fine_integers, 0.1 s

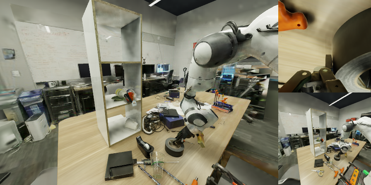R 507 -202 33, 51 24 -82, -43 90 0, 31. Camera 162 370 601, 78 -55 -28, -58 -82 -1
50665,-20174,3276,-5660,24861,1754,3095

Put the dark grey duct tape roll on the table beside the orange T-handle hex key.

50436,-20000,3160,-5668,24939,1757,0
